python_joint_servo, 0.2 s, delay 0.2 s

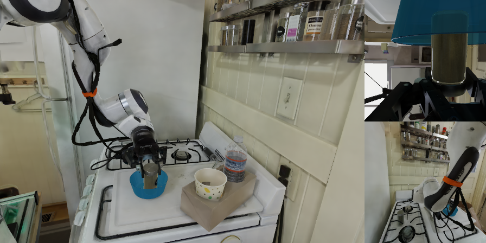R joints 28 23 -4 -126 -52 90 153, 429 -45 156, -15 -94 -29, 99 -16 1, 45. Camera 254 -556 501, 44 84 -32, 89 -46 5
arm.servo_j([0.486, 0.398, -0.061, -2.203, -0.912, 1.562, 2.673])
arm.gripper.move(0.045)

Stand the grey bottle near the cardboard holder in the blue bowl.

arm.servo_j([0.486, 0.425, -0.058, -2.191, -0.913, 1.560, 2.686])
arm.gripper.move(0.005)
